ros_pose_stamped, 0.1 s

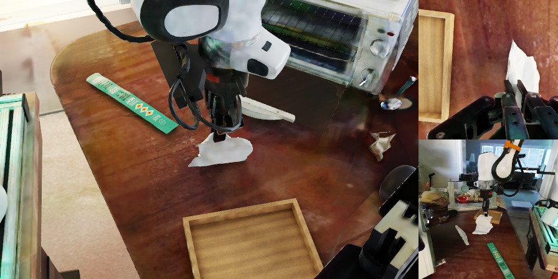R 410 75 116, -7 -1 -100, -12 99 0, 9. Camera 280 -498 740, 13 66 -74, 98 -20 0
pose: {position: {x: 0.4105, y: 0.0753, z: 0.1158}, orientation: {x: 0.061, y: -0.997, z: 0.003, w: 0.037}}
gripper: {position: 0.0088}

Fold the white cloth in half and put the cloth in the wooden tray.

pose: {position: {x: 0.4132, y: 0.0761, z: 0.1156}, orientation: {x: 0.062, y: -0.997, z: 0.003, w: 0.035}}
gripper: {position: 0.0000}
